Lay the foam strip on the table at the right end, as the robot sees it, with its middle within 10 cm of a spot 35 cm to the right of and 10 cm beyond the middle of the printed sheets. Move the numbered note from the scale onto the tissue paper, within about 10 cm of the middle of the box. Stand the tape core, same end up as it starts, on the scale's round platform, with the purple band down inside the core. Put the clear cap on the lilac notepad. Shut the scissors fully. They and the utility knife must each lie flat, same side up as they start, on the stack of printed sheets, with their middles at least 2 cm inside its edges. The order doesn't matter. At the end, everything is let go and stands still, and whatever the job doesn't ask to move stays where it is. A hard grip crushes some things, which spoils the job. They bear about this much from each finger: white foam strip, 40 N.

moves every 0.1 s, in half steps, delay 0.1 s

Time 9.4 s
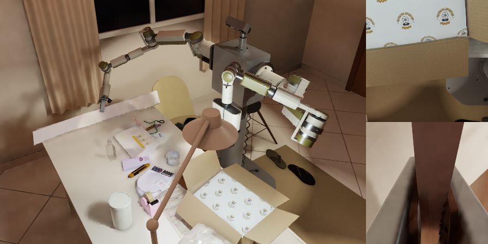C535 R367812725493559420542429444007 L546731540502600498445503584085

R503534498
R503522501
R502514503
R499510507500500500540
R501508511500502500540
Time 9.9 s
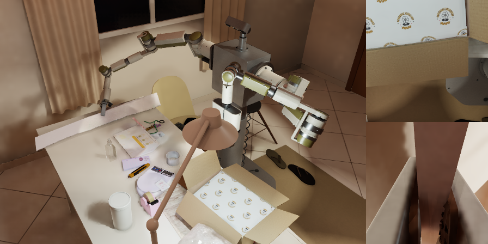C535 R367818725493559420542429444027 L546731540502600498445503584085

R501506513500502500518
R503506514
R501506522
R502506529
R502504533
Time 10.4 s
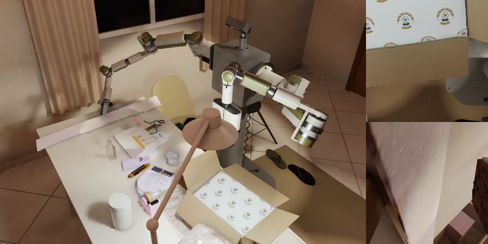C535 R368820731492559420542429443046 L546731540502600498445503584085

R504502537
R503502535
R501502531
R501502522
R501502513
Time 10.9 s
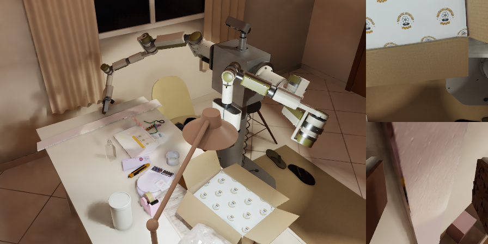C535 R369820739492559420541429443046 L546731540502600498445503584085

R501500506
hold
hold
hold
hold
